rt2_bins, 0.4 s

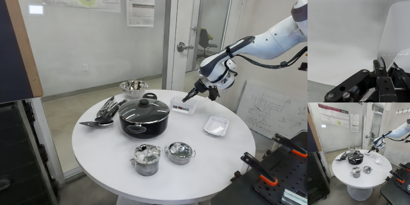R 724 -149 57, 51 38 -78, -49 87 10, 3. Camera 37 552 518, 74 -51 -45, -56 -83 3

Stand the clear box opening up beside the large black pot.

0 128 128 120 128 128 127 255
